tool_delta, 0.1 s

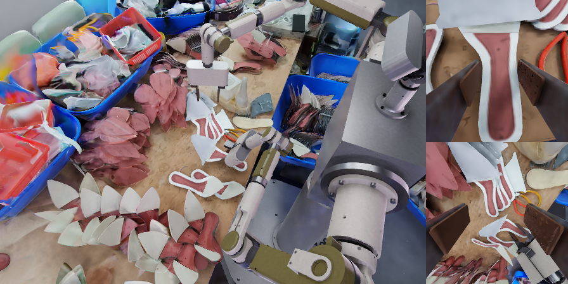R -20 858 830, 0 100 0, 100 0 -6, 72. L 54 1037 662, -44 87 25, 50 1 87, 48. Camera 1073, 0 81 58, 100 0 0

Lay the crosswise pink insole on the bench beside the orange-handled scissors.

R500500500500500500501 L489501504500501499477
